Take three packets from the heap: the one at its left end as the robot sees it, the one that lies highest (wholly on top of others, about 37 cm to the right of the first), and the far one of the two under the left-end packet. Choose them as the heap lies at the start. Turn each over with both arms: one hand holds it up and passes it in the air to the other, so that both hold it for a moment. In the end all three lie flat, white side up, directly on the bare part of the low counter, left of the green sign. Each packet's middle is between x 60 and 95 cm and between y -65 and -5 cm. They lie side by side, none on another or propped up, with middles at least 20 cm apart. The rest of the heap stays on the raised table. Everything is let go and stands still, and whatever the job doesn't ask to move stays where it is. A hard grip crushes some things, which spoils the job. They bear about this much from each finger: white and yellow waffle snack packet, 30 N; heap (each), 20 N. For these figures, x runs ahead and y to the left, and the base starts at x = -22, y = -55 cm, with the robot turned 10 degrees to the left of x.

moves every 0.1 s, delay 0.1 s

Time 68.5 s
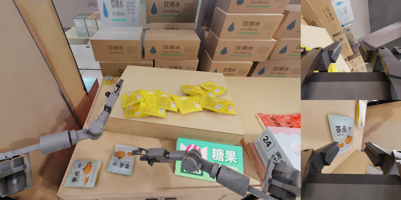C542 R480703351419553525446416504063e610641284 L455636437516492598530405487044e382625307 E500543

L515545501478491487500e540508494
L522548492478493487500e538506493
L528546485479496489500e535504493
L531539482481498491500e530503494
L530532482484499492500e525501495
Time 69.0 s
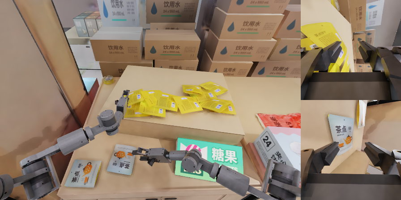C542 R480703351419553525446416504063e610641284 L466660433506529595510405528044e400628305 E500543

L525523485489500493500e518501496
L515513490494500496500e510501497
L505504496e504500499
hold
hold
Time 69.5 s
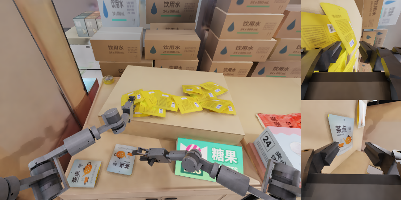C542 R480703351419553525446416504063e610641284 L473666429508539592504408539044e407628303 E500543

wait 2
L500505504
L500509508
L501510509
L502510509
L501511509e501491512
